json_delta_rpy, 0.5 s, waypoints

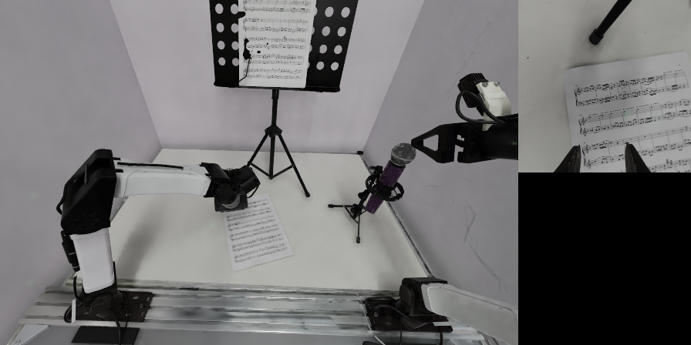R 196 -357 442, 83 23 -51, -26 96 0, 84. L 303 97 103, 55 3 -83, 14 -99 5, 37. Camera -178 1 665, 76 1 -65, 3 -100 1

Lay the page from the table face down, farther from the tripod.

{"right": {"position": {"x": -0.1, "y": 0.0, "z": 0.0}}, "left": {"position": {"x": 5.7, "y": -65.4, "z": 3.3}, "rotation": {"roll": 2.7, "pitch": -1.3, "yaw": 2.5}}}
